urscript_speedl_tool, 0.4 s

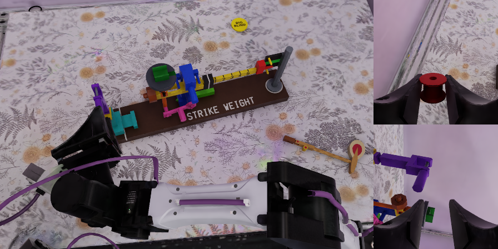R -174 593 287, -36 15 92, -16 -98 10, 35. L -437 518 214, -37 43 82, 91 0 42, 29. Camera 813, -1 91 42, 100 1 0

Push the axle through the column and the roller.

speedl(in_tool([0.009, -0.067, 0.044, -0.03, -0.03, -0.09]), a=5) # right
rq_move(149) # right
speedl(in_tool([0.002, -0.003, 0.000, 0.01, 0.00, -0.01]), a=5) # left
rq_move(255) # left
